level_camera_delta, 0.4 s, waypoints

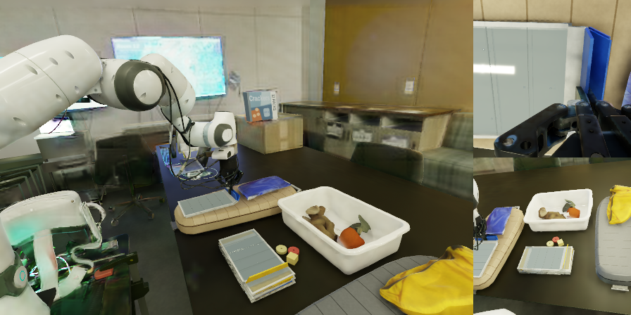R -56 441 936, 0 100 -1, 91 0 41, 4. Camera 546, -2 29 96, 100 7 0

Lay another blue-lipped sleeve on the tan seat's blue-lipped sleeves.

R499498499500500501520
